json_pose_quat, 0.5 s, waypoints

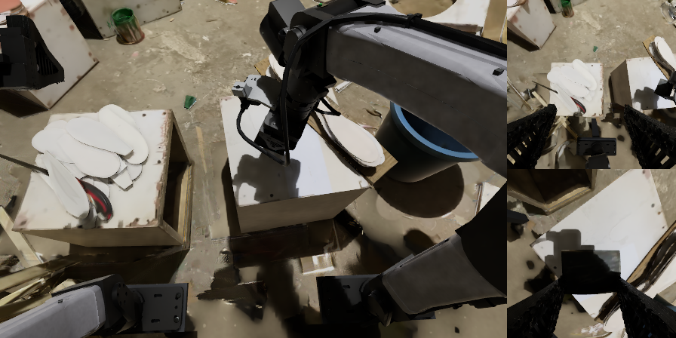R 310 -63 102, 7 14 -99, 90 -43 1, 68. L 274 274 307, 47 -1 -88, 1 -100 2, 94. Camera 43 7 545, 39 -3 -92, -4 -100 2
{"right": {"position": [0.310, -0.063, 0.102], "rotation": [0.038, -0.843, -0.533, -0.066], "gripper": 0.068}, "left": {"position": [0.274, 0.274, 0.307], "rotation": [0.006, 0.970, 0.006, 0.245], "gripper": 0.094}}

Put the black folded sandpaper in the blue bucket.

{"right": {"position": [0.341, -0.224, 0.102], "rotation": [0.016, -0.964, -0.247, -0.097], "gripper": 0.063}}
